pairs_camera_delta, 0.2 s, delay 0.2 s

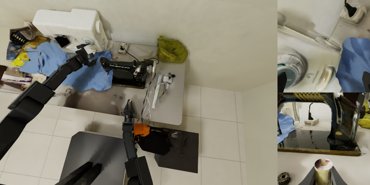R -62 65 859, 4 -96 27, 100 3 -2, 19. L -318 -278 852, 44 -65 62, 37 76 54, 100. Camera 891, 0 -27 -96

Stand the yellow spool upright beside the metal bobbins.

R: position x=+0 y=+2 z=+6 rotation rx=+0.1 ry=+0.3 rz=-0.3 grip=-6 | L: position x=+0 y=+0 z=+0
